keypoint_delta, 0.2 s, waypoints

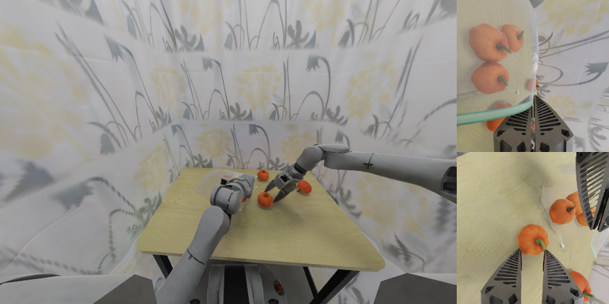R 234 550 522, -34 92 21, -51 -37 78, 58. L 129 455 547, 42 44 79, 15 -89 42, 3. Base. Camera 593, 0 46 89, 100 1 0

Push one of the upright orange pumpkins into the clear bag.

R484496471481497487503499509 L501501500499503498500495502 B499500500
